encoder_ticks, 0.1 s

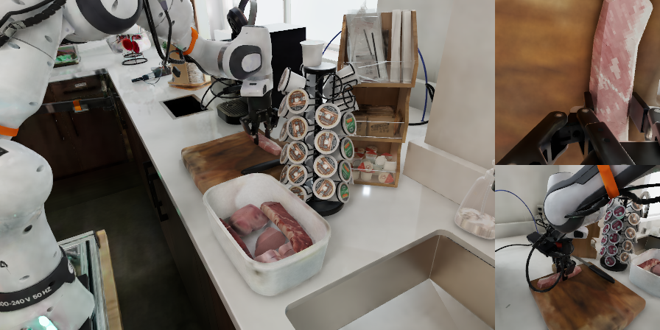R joints 39 40 -15 -88 12 127 107, 628 321 46, 0 0 -100, 100 5 0, 40. Camera 199 -550 512, 34 80 -50, 90 -43 -8
2496,2504,1875,1041,2182,3494,3265,40

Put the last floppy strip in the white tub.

2504,2460,1865,1043,2171,3449,3270,0
